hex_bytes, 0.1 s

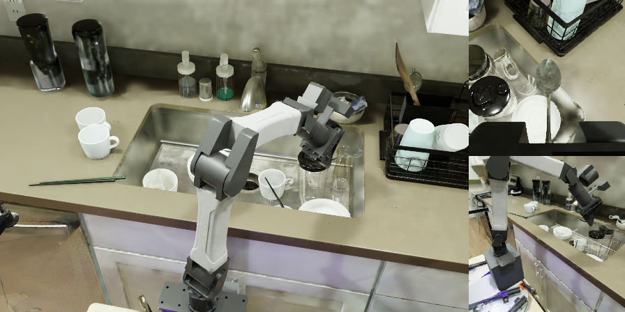R 233 855 895, 59 75 32, 59 -12 -80, 12. Camera 993, 0 68 73, 100 0 0

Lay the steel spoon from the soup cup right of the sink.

8C68969057A786F933FFF
